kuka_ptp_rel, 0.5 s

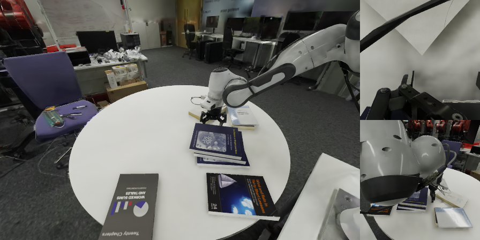R joints -57 66 54 -100 -67 128 -107, 628 -93 8, 1 0 -100, -72 -70 -1, 87. Camera 228 464 562, 63 -50 -60, -64 -77 -3

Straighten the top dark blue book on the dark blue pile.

PTP_REL {A1 -0.03, A2 0.08, A3 0.07, A4 -0.01, A5 -0.09, A6 -0.04, A7 0.03}
GRIP(87.2)
